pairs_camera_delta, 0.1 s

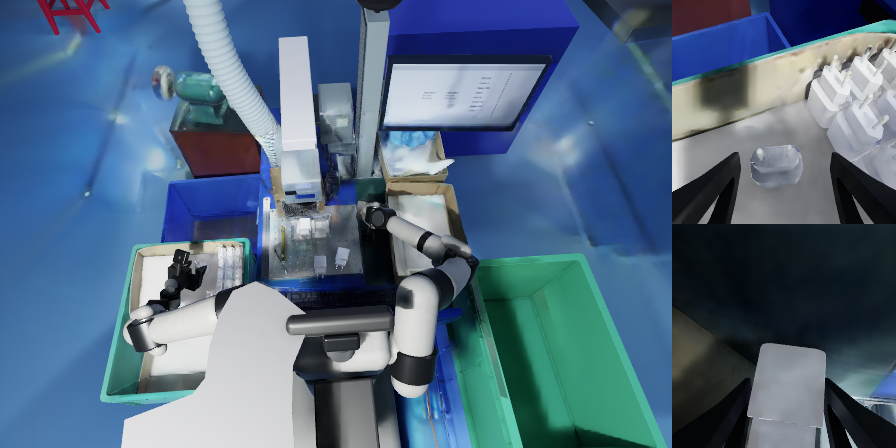R 145 -50 1415, 27 -10 96, -96 -15 25, 43. L -484 146 1345, 26 -39 88, 95 27 -16, 56. Camera 1226, 0 -50 -87

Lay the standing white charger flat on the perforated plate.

R: position x=+0 y=-3 z=-6 rotation rx=+0.0 ry=+0.1 rz=+0.1 grip=-6 | L: position x=+0 y=-30 z=-57 rotation rx=+1.3 ry=-3.4 rz=+9.3 grip=+1
